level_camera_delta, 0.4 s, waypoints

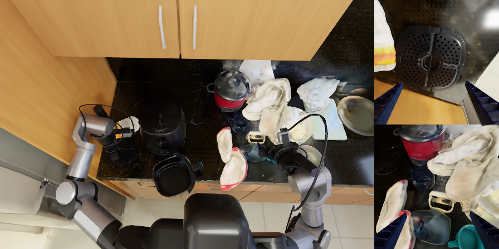R 372 935 375, -17 59 79, 98 0 21, 103. L -366 1036 378, 4 100 1, 38 0 -92, 103. Camera 1122, -1 90 44, 100 1 0

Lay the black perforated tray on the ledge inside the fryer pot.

L502518504500500500425
